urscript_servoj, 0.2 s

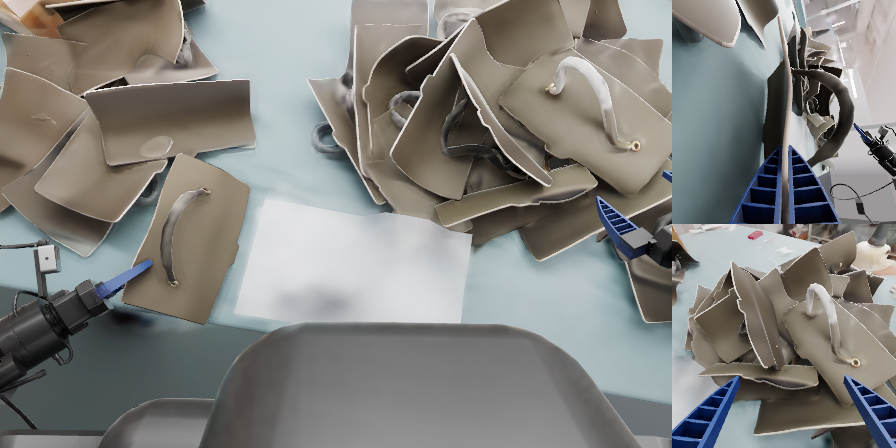R joints 38 -59 -33 -117 77 -40 46, 345 -415 250, 77 31 -56, 38 -93 0, 102. L joints 15 45 1 -62 -38 -77 -37, 254 321 91, 60 -77 -22, -6 -31 95, 5. Camera 130 1 893, 25 0 -97, 2 -100 0
servoj([0.6640, -1.0279, -0.5819, -2.0506, 1.3434, -0.6925, 0.8062]) # right
rq_move(0) # right
servoj([0.2554, 0.7847, 0.0136, -1.0787, -0.6588, -1.3424, -0.6476]) # left
rq_move(243) # left

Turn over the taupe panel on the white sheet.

servoj([0.2415, 0.8103, -0.0161, -1.0597, -0.6837, -1.2977, -0.7156]) # left
rq_move(208) # left
